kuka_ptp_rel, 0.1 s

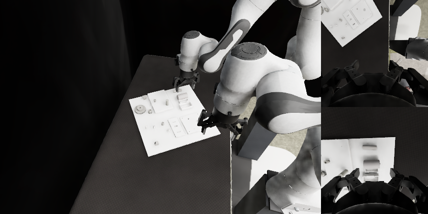R joints 7 14 3 -136 -1 150 21, 503 -167 82, 0 1 -100, -84 -55 0, 85. L joints 0 -41 1 -154 0 113 45, 329 251 306, 0 -1 -100, -100 -1 0, 85. Camera 407 676 890, 18 -63 -75, -96 -27 0

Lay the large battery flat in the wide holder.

R: PTP_REL {A1 0.00, A2 0.38, A3 0.01, A4 0.26, A5 -0.29, A6 0.14, A7 -0.10}
